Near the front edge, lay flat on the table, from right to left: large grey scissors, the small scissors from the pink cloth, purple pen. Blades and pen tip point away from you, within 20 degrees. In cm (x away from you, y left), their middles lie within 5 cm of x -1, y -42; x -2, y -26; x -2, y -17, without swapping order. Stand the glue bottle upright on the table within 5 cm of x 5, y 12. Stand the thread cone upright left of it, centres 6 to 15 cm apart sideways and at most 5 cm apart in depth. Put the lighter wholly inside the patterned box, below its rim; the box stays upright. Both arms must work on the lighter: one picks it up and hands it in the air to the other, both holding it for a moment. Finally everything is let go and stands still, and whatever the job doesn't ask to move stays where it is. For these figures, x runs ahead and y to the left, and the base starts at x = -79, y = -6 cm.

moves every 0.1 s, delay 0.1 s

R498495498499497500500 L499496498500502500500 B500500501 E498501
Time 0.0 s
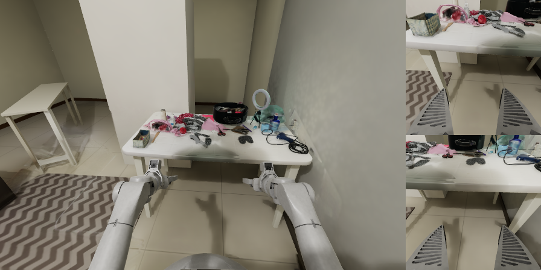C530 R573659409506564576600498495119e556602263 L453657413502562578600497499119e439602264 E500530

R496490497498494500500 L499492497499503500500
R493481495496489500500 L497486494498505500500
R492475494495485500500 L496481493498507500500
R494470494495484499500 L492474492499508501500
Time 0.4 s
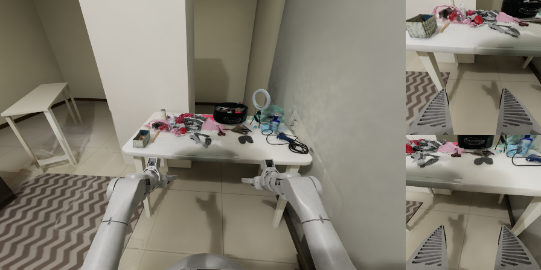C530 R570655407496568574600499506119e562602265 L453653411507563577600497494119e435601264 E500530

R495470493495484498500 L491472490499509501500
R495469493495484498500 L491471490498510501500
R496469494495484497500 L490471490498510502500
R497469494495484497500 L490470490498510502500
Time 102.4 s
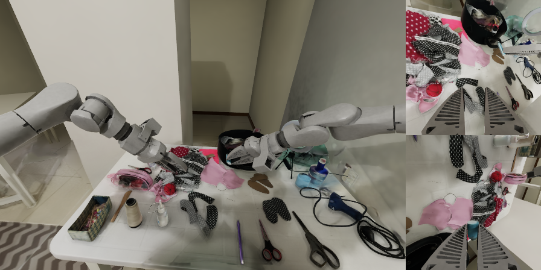C529 R526611391444569546424436504022e622523288 L478605371557578525580452465046e384536286 E500530

R491501496500498503490 L531489524494493493500
R492501496500498502490 L531492523494493493500
R493502496500498502490 L532492523493492493500
R493501497 L531493522493492493500e516497521
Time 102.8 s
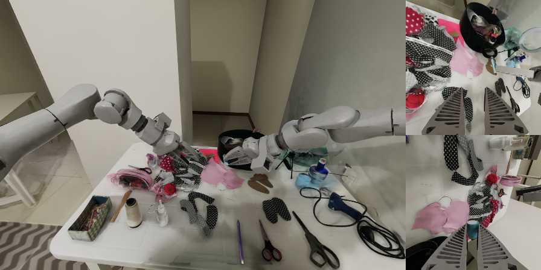C529 R523610390441567545426432503022e622524288 L489602380562575524579442479046e390537296 E500530

R496502497 L519494514497496495500e509493512
R496502497500498501490 L516492514498496496500
R496502497 L516495514497495496500
R496502497 L518496512497495495500
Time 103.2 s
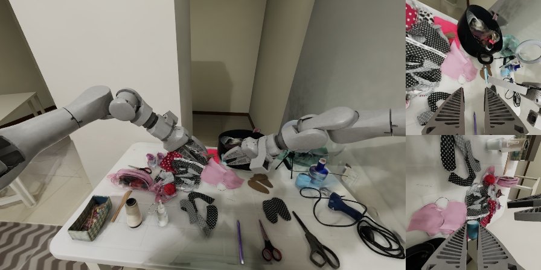C529 R521610390439566544428431502022e622525289 L499600387566572524575435490046e394536302 E500530

R496502498 L515497509497496496500
R497502498500499501490 L512499507497497497500
R498502498 L507500505498498498500
R499502498 L506499504e502493504
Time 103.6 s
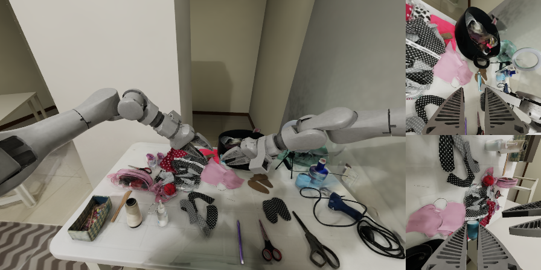C529 R520610390438565544428431501022e621525289 L503599389568570524573431495046e397537304 E500530

R499502498 L506500504499499498500e502492504
R498502498 L505495507499498498500
R498501499 L504497506
R498501499500499501490 L505498504499498499500
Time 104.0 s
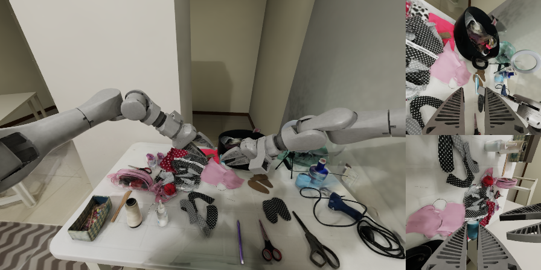C529 R520610389438565544428430501022e621525289 L505599391569569524571430497046e398536305 E500530

R498501499 L505499503
R498502498 L505500502499499498500
R498502498 L504500501
R499501498 L502500500
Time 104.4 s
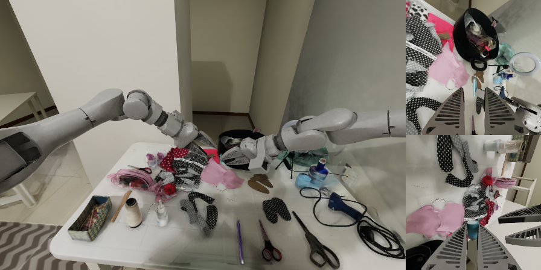C529 R520610389437564544429430501022e621525289 L506599392569568525570429499046e399536306 E500530

R499501498
R499501499
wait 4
L507506503
L513512506
L516517507
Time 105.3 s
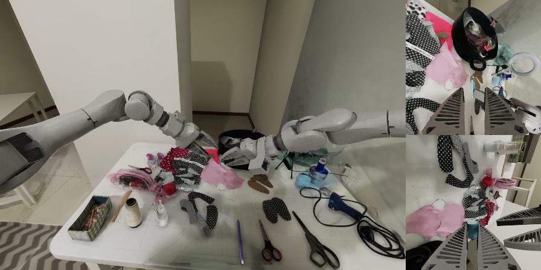C529 R519610389437564543429430501022e621525289 L509600393570567525570428499046e400537307 E500530

L517516507
L515515506
L511512504
L508510503
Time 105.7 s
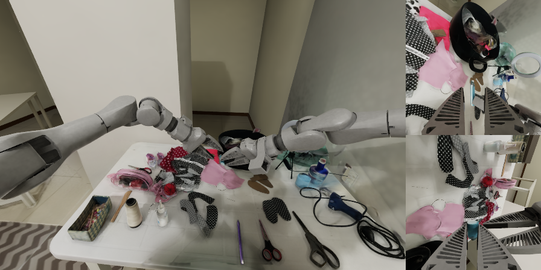C529 R519610389437564543429430501022e621525289 L515605395570567525570428499046e404539310 E500530

L506508503
L505507503
L504507503
L503506502
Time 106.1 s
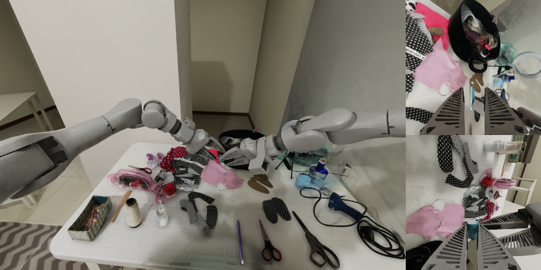C529 R519610389437564543429430501022e621525289 L517608396570567525569428499046e407540312 E500530

L503506502
L503506502
L503507502
L501505502
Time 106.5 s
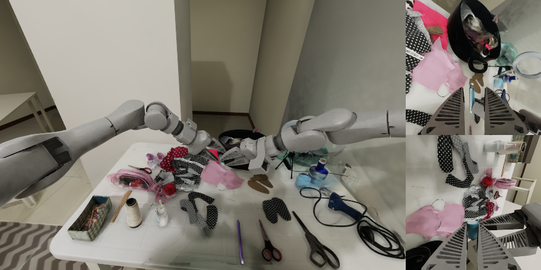C529 R519610389437564543429430501022e621525289 L519609397570567525569428499046e408541312 E500530

L499503501
L498502501
L499502501
L499502501
L499502500
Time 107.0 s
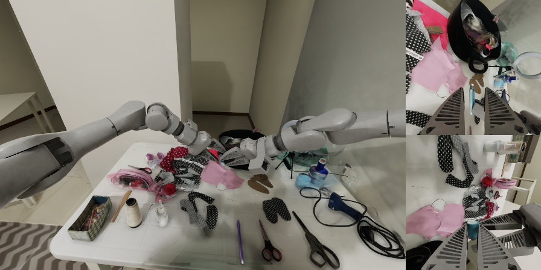C529 R519610389437564543429430501022e621525289 L519610397570567525569428500046e409541313 E500530

hold
hold
L499501500500500501460
L499500500500500501460
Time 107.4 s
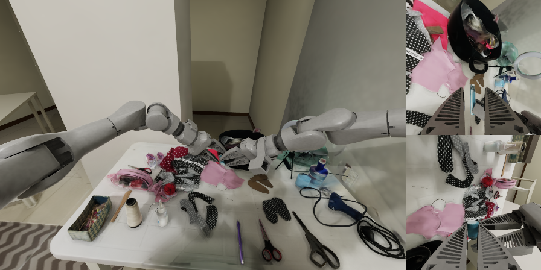C529 R519610389437564543429430501022e621525289 L519610397570567525570428499038e409541313 E500530

L500499500500500500471
L501498500500500500490
L501499500500500500490
L501499500500500500490
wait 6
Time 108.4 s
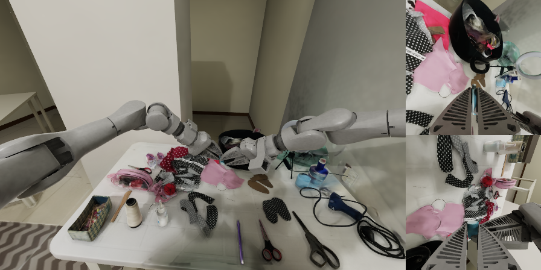C529 R519610389437564543429430501022e621525289 L519611397569568525571429500011e409541313 E500530

hold
hold
R500500500500500500519
R500500500500500500519
R500500500500500500518
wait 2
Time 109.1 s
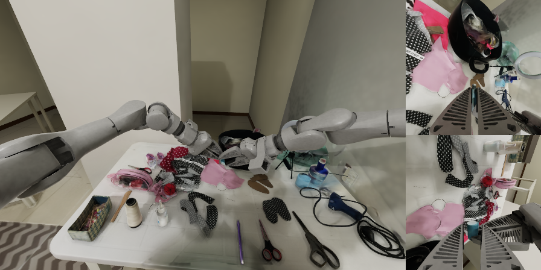C529 R519610389437564544429430501039e621525289 L519610397569568525570429499011e409541313 E500530

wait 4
R501500499
R502499498
R502498499
R503497499
R503497499 L493494498
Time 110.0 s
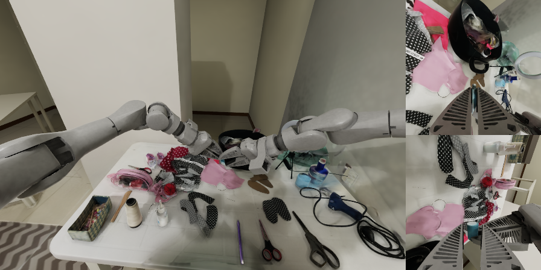C529 R520609389437564543429430501039e622525289 L519610397569568525570429499011e408541312 E500530

R503497499 L487488495
R503498499 L476486491499500501490
R504498499 L468488489499500503490
R505498499 L470489490499500504490
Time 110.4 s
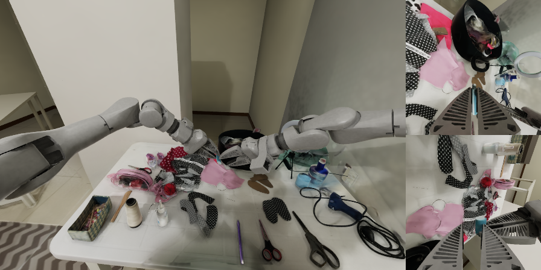C529 R520609388437564543429430501040e622525288 L511606394568569524571430500010e404539310 E500530

R503497499 L468494489498501505490
R503497499 L466497488498501506490
R504497499 L463499488498500507490
R503498500 L477500491498500504490
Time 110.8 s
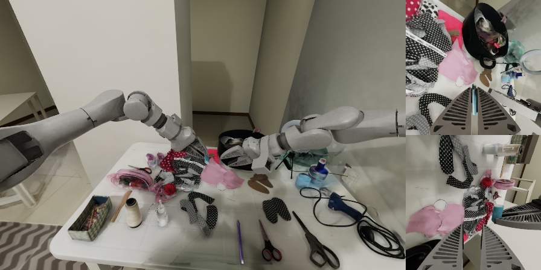C529 R521608387437564543429430501040e623525287 L500605390563574522576435502010e399535307 E500530

R503498500 L477501492498500504490e491483494
R503497499 L470502488498501506490e490479493
R504497498 L463495491499501506490
R503498499 L476496494499500504490
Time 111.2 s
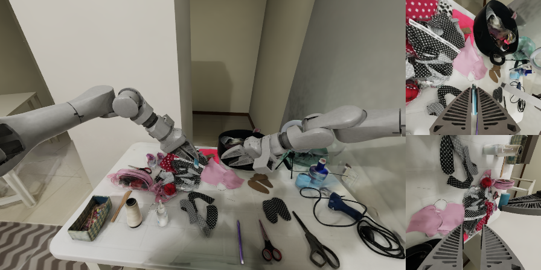C529 R522607387437564543429430501040e623525286 L488605385557580519581441503010e395528304 E500530

R503497499 L477500492498500505490
R504496498 L471502488498501506490e493481493
R504496498 L464501487498501507490e492477491
R503497500 L477493496500500504490
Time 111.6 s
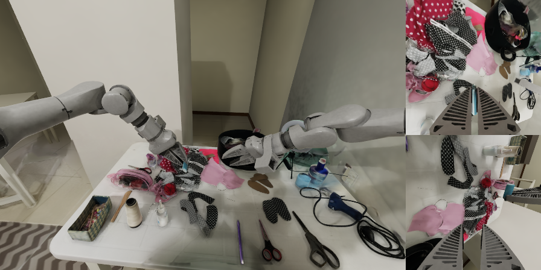C529 R523606386437564543429430501040e624524285 L478608381551584516585447504010e392524301 E500530

R504497499 L478494495499500504490
R505496498 L471501488498501505490
R505496498 L466501488498501506490e495481492
R505495498 L466501487497501507490e496479493
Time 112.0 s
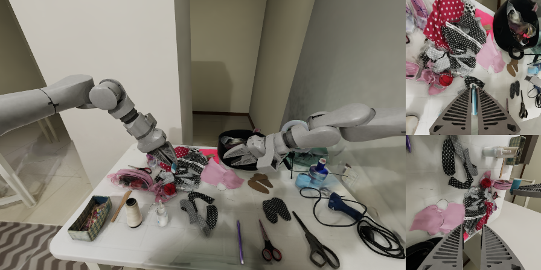C529 R524605385437564543429430501040e625524283 L467608378546588514588454505010e390519299 E500530

R505495498 L466491493499501506490
R504496499e501493497 L472495494500500505490
R505496498e501492497 L471500490499500505490
R503489501 L468501487498501506490e497484494
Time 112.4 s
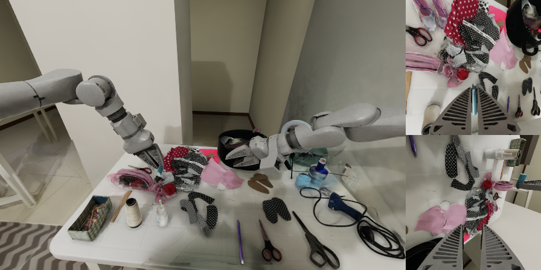C529 R527605383437565543428430501040e625523281 L454607374537592511592462505010e388513296 E500530

R502490502 L474500490498501505490e499482496
R503495499 L474491497500501505490
R503496498 L469495492499501506490
R503496498 L473499491499501505490
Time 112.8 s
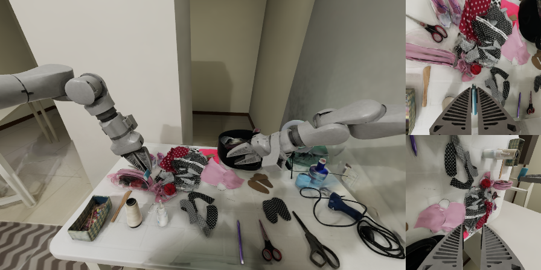C529 R527602384437564543429430500040e626522280 L444608370531595508595469505010e388509294 E500530

R503496499 L472500490499501505490
R503497499 L467501488498501506490e499486494
R503497499 L468501489498500506490e500484495
R503497499e500492499 L470492496500501506490
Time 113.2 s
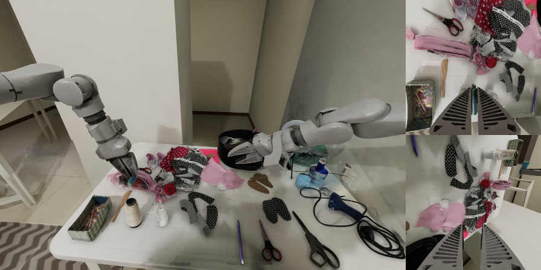C529 R528601383437564543429430501040e626522279 L430610364522597504597478504010e386507292 E500530

R503497499e500491499 L468495492500501506490
R501490503 L464500488499501507490
R500492503 L477500491499501505490e500490497
R500496501 L477501491498501505490e502488498
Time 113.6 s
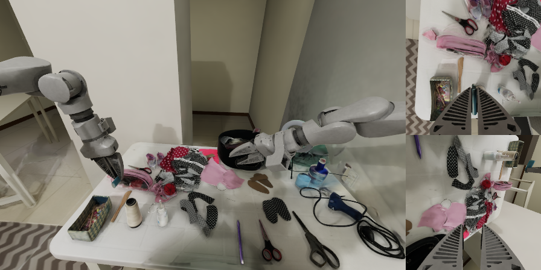C529 R529601382437565543428430500040e627520278 L419610360515599503599485504010e386504289 E500530

R501498500 L472495495500502506490
R502498500 L467498492499502506490
R501498500e500492500 L478501492499501504490
R501498500e499491501 L482507493499500504490
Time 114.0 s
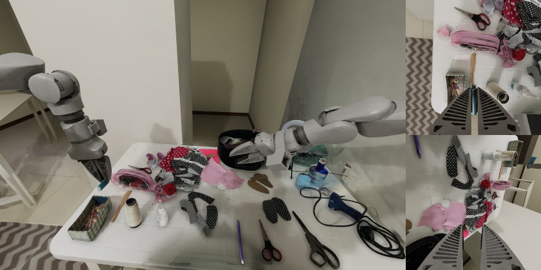C529 R530601381437565543429430501040e627520278 L409610358507600501600493502010e386501288 E500530

R500492504 L482512493499501504490e501494498
R500493504 L483513492499501503490e502493499
R501496502 L490503500501501502490
R501498501 L492503500
